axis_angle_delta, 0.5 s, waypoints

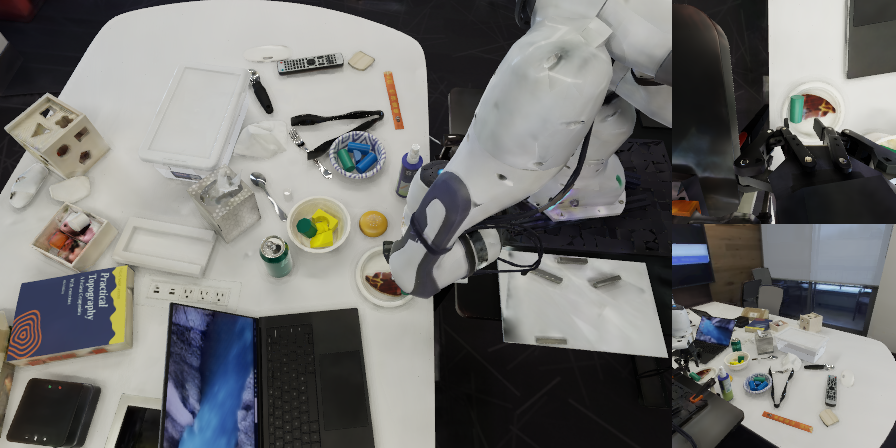R 282 180 90, -1 5 -100, 100 2 -1, 47. Camera 416 544 994, 4 -45 -89, -100 -8 0

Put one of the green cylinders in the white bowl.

position: -0.2 1.7 -3.9; rotation: 0.82 -0.29 0.49 1.4; gripper: 4.7
